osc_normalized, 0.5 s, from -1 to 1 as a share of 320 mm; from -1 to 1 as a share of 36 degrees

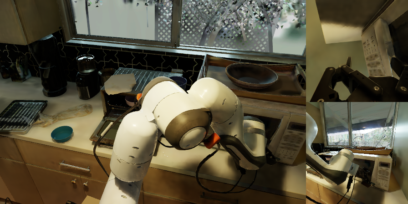R 481 -494 135, 46 -74 -50, 89 40 23, 88. Camera -362 -245 862, 77 30 -56, 36 -93 0

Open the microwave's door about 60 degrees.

[0.001, 0.002, 0.002, 0.000, 0.000, 0.000, -0.98]
